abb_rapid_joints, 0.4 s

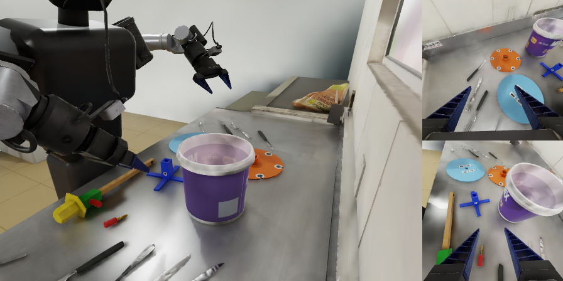R joints -59 -103 64 -142 73 -25 47, 283 -109 128, 22 71 -67, 98 -13 18, 59. L joints 66 50 70 -129 125 52 137, 244 426 202, 76 -29 -59, -37 -93 -2, 103. Camera 666 -477 424, -42 81 -41, 89 46 0
T_ROB_R: MoveAbsJ [-59.5,-102.8,64.2,-141.8,73.0,-24.9,46.6], vmax, fine, tool0;
T_ROB_R: g_MoveTo 59.1;
T_ROB_L: MoveAbsJ [65.8,50.4,69.5,-129.3,124.8,51.7,136.8], vmax, fine, tool0;
T_ROB_L: g_MoveTo 103.4;

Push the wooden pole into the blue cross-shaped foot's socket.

T_ROB_R: MoveAbsJ [-45.2,-96.3,66.7,-141.0,64.2,-35.8,34.2], vmax, fine, tool0;
T_ROB_R: g_MoveTo 59.6;
